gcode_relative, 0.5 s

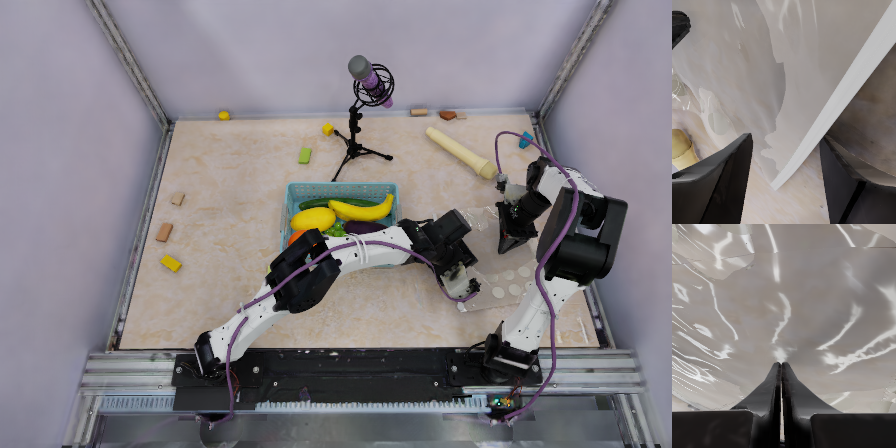R 292 -378 18, -2 20 -98, 0 -98 -20, 0. L 278 -246 29, 12 -59 -80, -39 71 -59, 51. Camera -159 13 964, 48 3 -87, 0 -100 -3

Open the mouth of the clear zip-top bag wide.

T2 G91 G1 X0.2 Y-3.9 Z24.2 A-3.0 B-0.6 C-0.2 S50.3
